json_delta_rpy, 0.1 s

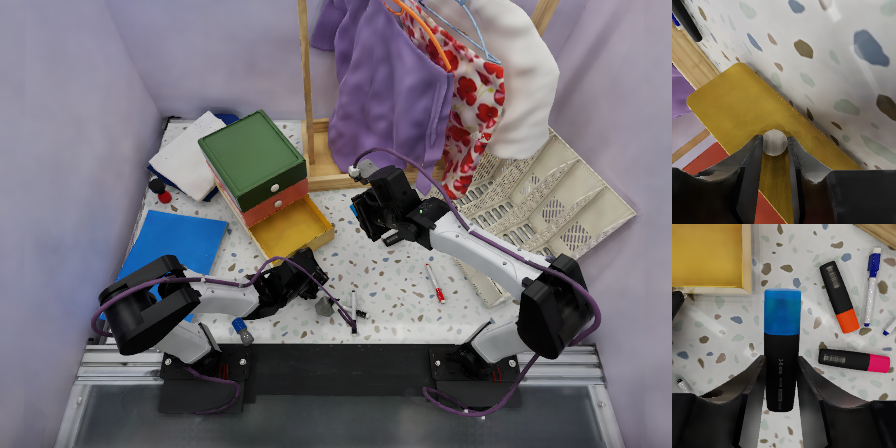R 301 -61 152, 56 41 -72, 58 -82 -1, 27. L 256 83 45, 64 -40 -66, -39 56 -73, 22. Camera -167 11 968, 49 0 -87, 0 -100 0

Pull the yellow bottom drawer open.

{"right": {"position": {"x": -0.7, "y": 0.4, "z": -1.1}, "rotation": {"roll": -0.2, "pitch": 0.3, "yaw": 0.3}, "grip": 0.00}, "left": {"position": {"x": -2.2, "y": -1.8, "z": 0.0}, "rotation": {"roll": -0.1, "pitch": 0.1, "yaw": -0.1}, "grip": 0.00}}
